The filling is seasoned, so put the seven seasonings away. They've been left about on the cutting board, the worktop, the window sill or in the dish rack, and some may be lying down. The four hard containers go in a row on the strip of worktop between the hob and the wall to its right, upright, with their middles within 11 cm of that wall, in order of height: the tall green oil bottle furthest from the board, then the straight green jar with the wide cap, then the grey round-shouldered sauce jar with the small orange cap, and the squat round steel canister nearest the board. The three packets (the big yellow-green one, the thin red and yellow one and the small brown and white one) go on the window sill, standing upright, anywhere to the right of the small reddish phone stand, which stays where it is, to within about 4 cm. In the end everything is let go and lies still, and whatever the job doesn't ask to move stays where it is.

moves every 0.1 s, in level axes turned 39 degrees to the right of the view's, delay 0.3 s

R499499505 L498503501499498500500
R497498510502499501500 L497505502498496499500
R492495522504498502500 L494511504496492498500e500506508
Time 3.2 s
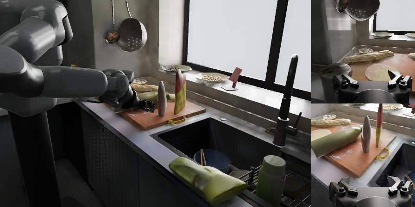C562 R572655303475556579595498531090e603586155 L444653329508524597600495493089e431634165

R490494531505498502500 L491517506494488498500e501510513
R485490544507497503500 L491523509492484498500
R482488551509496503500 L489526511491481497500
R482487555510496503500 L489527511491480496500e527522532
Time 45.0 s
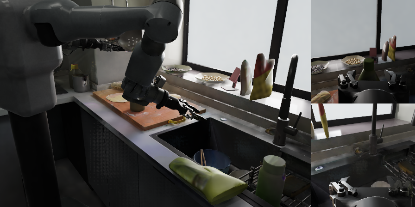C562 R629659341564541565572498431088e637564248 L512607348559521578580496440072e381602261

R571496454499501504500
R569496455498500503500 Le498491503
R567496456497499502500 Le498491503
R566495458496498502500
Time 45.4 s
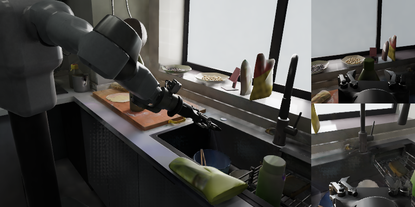C562 R650660328557547567577498437088e637575200 L512607348559521578580496441072e381601261

R565496458496498502500e481491467
R565495460497498501500e485493476
R556495465497499501500
R548496470497499501500
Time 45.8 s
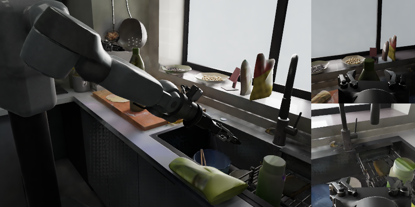C562 R672659314550553568581499442088e629571179 L512607348559521578580496441072e380600262

R532496480
R523498485499499500500
R510499493
R506499496 Le499495502
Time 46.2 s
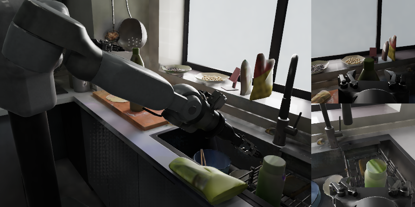C562 R691658302546557568583499445088e625569174 L512607348559521578580496441072e380599262

Le499495502
hold
hold
hold
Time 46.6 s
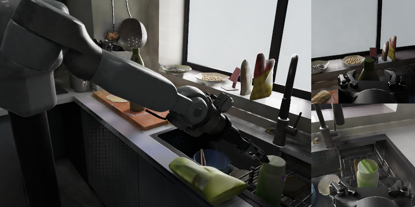C562 R695658300545557568584499446088e625568174 L512607348559521578580496441072e380599262

R502502504 L503501503
R504506507 L505502507
R509514517 L512504515
R513520525 L516506522
R515523530 L518507525
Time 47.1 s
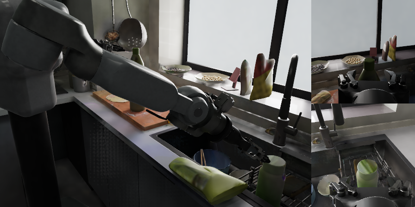C562 R696659300545558568584499446088e626568175 L512607349559521578580496441072e381599263

R514523531 L517508526
R512519527 L514506520
R509515523 L510504515
R506511517 L507502511
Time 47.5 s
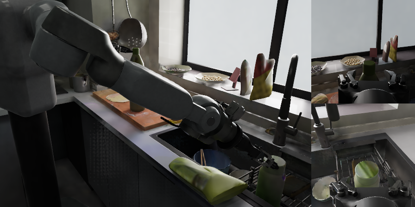C562 R702666308545558568584499445088e631572184 L519610357559521578580496441072e387601269

R504509513 L507502509
R502504507500500500460 L505501504500500500460
R501501504500500500460 L503500501500500500460
R500500502500500500460 L501499500500500500460
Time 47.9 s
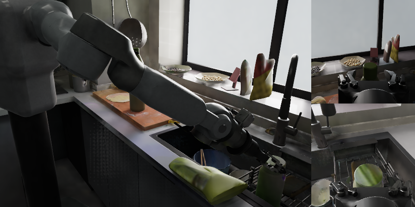C562 R705672315545558568584499446088e636575194 L522612363558521578581496441072e391602274

R500500502500500500460 L501499500500500500460
R500500502500500500460 L501499500500500500468
R500500501500500500460 L501499500500500500468
L501499500500500500468
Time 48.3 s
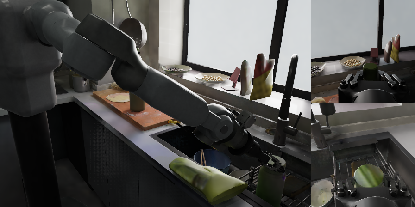C562 R706673316545558568584499446065e636575195 L523612364558522578581496441033e392602275

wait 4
R499497501 L500494500
R499494500 L500489500
R500488500 L493478498501499499490
R502482500 L485468498502497499490
R503473501 L466465497503492499490
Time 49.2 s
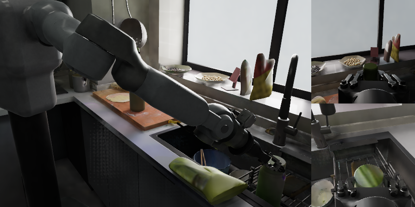C562 R705673316545558568584498446065e636575195 L523612364558523578581496441033e392602275

R502468500 L451467496504489498490
R503464500 L445474492503488499490
R503463499 L446476491502488499490
R502464500 L446474490503488499490
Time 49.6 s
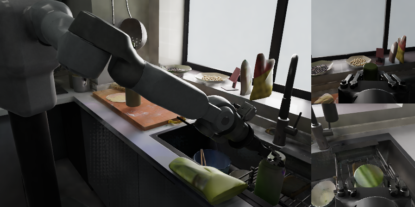C562 R705667316544559567584498446065e635574192 L513605363552524582585496448033e388599272

R501466500 L445474491503488499490
R493471502502499499490 L444475491503488499490
R487474504 L444475491503488499490
R475483506501497499490 L444476493503487499490
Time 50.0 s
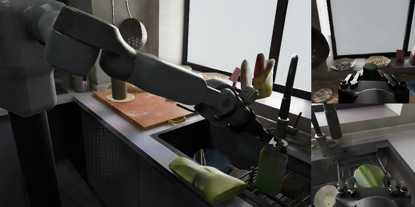C562 R704655316544559567584499446065e633572187 L489599360536524590593496464033e377595260

R466488509501495499490 L444476494503487500490
R459492510501494499490 L444476496503488500490
R458492510501495499490 L443475498503487500490
R457491511501495499490 L443474502503487500490
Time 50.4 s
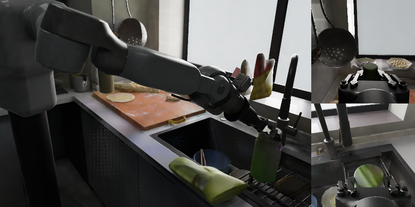C562 R696649318542559569586499449065e631570184 L466594357520524595598496481033e369588247

R457491512502494500490e495504492 L444475504503487500490
R458491513502494500490e496505494 L442475508503487500490
R460492513501494499490 L441475510504486500490
R458492514501493499490 L441475513504486501490e498497488
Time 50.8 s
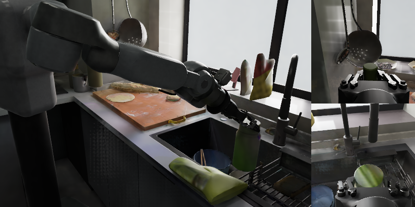C562 R679648321537559572589498455065e630570181 L443589357503525597600496498033e364581235

R457493514501493500490 L441476515503487500490
R458493514501493500490 L441478518502487500490
R457493516501493500490 L440478520502486501490
R457493517501492499490 L441476522503486501490
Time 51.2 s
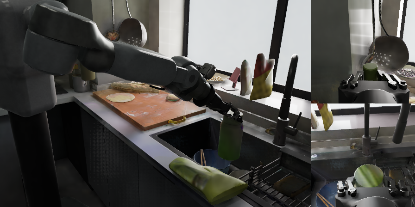C562 R662646326531559575593498463065e629571180 L420583361486523596599496515033e362578229

R456494517501492499490 L442476523503487500490
R456493517501492500490 L441476522503487500490
R456493518501492500490 L439475522503486501490
R456492518501492500490 L440477521503487501490
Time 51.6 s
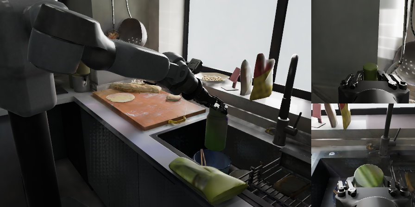C562 R645645331523559578596498472065e630571182 L398578369470524592595497532033e363578231

R455492518501491500490 L441479521503488500490
R455493517501491500490 L441482520503490500490
R456493517502492500490 L442483519503491501490
R455493517502492500490 L441486517502492501490
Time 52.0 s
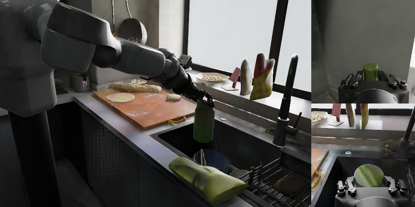C562 R628644336515559579598499483065e633571187 L375574378455524586588497547033e364580238

R454492517502491500490 L442488517502494501490
R454492516501491500490 L442489517502494500490
R454493516501491500490 L442490516502494500490
R454493516502490500490 L443490516502495501490
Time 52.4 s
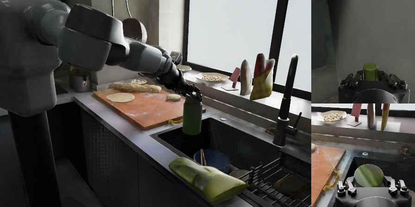C562 R611643341506559581600499493065e636571194 L354571387447523581583497555033e366581243

R454494515502490500490 L442490515502495501490
R454493515502491500490 L442491514502494500490
R453493515501491500490 L443493514502494500490
R452493514501490500490 L449500513501495500490
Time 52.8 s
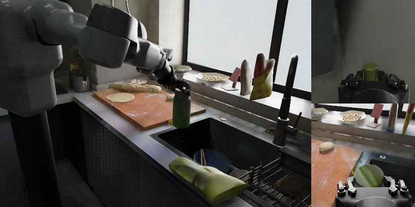C562 R593643346496559581600499505065e639570204 L333571395443523579580497559033e367580249

R453494514502490500490 L454506510502496500490e505490514
R453495513502490500490 L460514508502497501490e504493510
R453495513501490500490 L465519507
R453494513501490500490 L470525506
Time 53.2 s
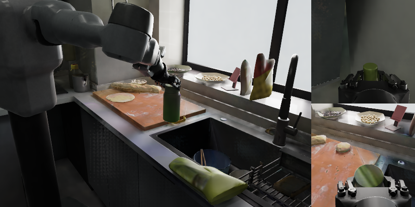C562 R576642350487559580598499517065e641570217 L314573401439523576577496564033e371578256

R453494514502490500490 L474528505
R453494513502490501490 L479531503
R454495513501490501490 L482531502
R458498512501492500490 L487530501
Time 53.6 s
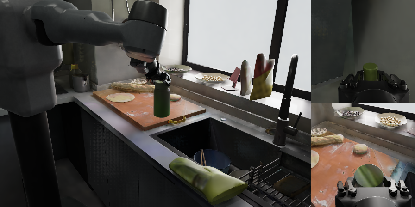C562 R558642353476559577595498530065e641569232 L302584405438522575576496565033e373578260

R461499512502493500490 L491530500
R472502508502495500490 L493530500
R484505504501496500490 L495529500
R494507503 L496519500
